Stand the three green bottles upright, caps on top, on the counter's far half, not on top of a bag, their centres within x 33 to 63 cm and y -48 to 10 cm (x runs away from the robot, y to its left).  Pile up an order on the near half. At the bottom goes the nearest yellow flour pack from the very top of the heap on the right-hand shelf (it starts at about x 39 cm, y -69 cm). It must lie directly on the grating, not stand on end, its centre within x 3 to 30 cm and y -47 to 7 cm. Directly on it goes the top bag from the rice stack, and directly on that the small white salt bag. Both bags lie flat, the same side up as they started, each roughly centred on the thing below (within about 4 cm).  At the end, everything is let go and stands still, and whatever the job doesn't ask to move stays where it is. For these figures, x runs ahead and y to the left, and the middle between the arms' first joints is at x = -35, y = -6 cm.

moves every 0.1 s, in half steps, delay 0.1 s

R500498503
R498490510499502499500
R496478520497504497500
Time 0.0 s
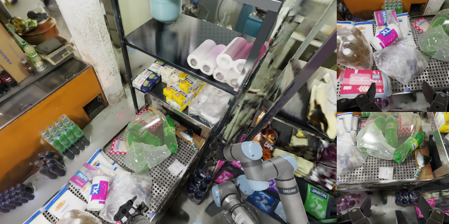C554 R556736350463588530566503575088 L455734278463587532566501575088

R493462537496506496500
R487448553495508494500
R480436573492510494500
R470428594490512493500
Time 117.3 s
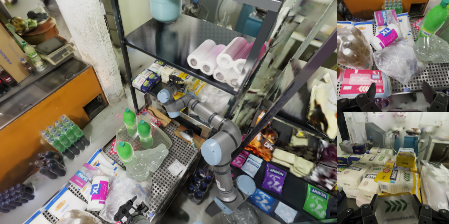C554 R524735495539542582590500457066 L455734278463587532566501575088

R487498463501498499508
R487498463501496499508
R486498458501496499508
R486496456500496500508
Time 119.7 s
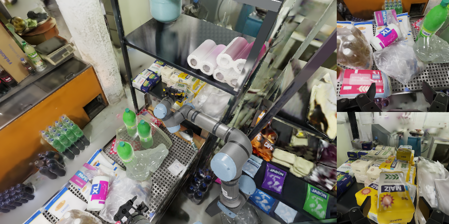C554 R516733467534541585593500463088 L455734278463587532566501575088

R494500481500498500500
R494500484
R494500484
R493500487
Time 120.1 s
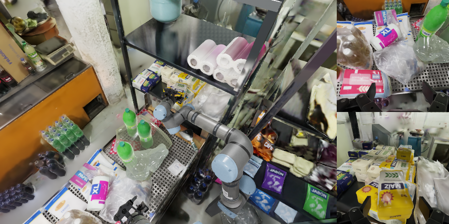C554 R515733465534541585593500463088 L455734278463587532566501575088

R495500488
R495500488
R496500490
R496500490
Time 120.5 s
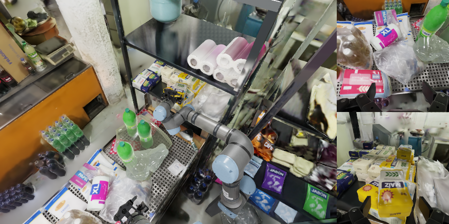C554 R515733464533541585593500463088 L455734278463587532566501575088

R496500490
R496500490
R495500491
R495500491
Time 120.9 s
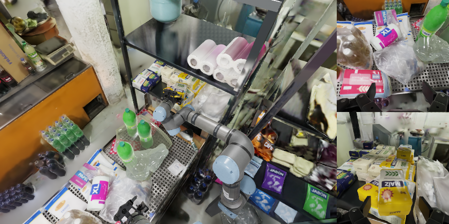C554 R514733463533541585593500463088 L455734278463587532566501575088

R496500493500498500500
R496500493
R497500491
R496500493
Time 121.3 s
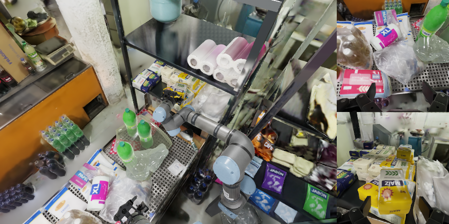C554 R514733462533541585593500464088 L455734278463587532566501575088

R496500493
R496500496
R497500497
hold
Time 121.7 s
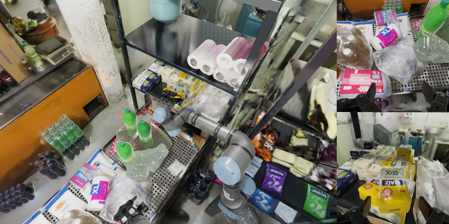C554 R514733461533541585593500464088 L455734278463587532566501575088

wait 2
R497502500500500497500
R497502503499498496500
R496504504500496492500
R495506507499492487500
R493508510498490483500
R492512512497488476500
R491516514497484470500
